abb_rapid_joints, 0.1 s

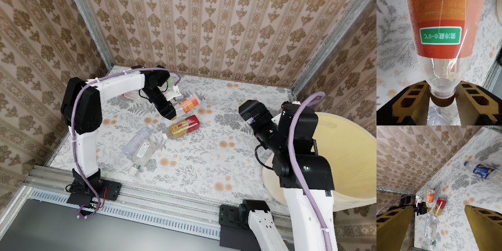R joints 6 44 59 -44 -9 48, 256 -243 303, 82 27 -50, -20 -69 -69, 93. L joints -27 117 95 -60 29 23, 354 64 99, -8 -49 -87, -73 -56 39, 38. Camera -92 -100 751, 53 10 -84, 19 -98 0
T_ROB_R: MoveAbsJ [5.6,44.3,58.8,-44.4,-9.5,48.0], vmax, fine, tool0;
T_ROB_R: g_MoveTo 93.2;
T_ROB_L: MoveAbsJ [-26.8,117.2,95.3,-59.6,28.8,23.1], vmax, fine, tool0;
T_ROB_L: g_MoveTo 38.2;

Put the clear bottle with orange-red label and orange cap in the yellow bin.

T_ROB_R: MoveAbsJ [9.1,38.8,40.7,-12.4,-13.6,50.9], vmax, fine, tool0;
T_ROB_R: g_MoveTo 94.0;
T_ROB_L: MoveAbsJ [-28.4,114.5,97.5,-58.4,44.4,25.5], vmax, fine, tool0;
T_ROB_L: g_MoveTo 0.0;
